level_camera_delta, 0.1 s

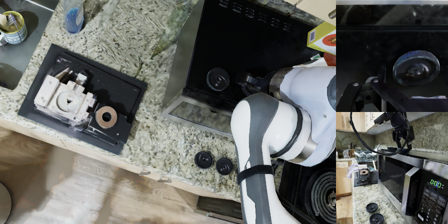R 409 698 248, 9 94 33, -97 1 25, 82. Camera 1006, 24 95 22, 97 -24 0

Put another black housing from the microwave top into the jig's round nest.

R499497502500500500499
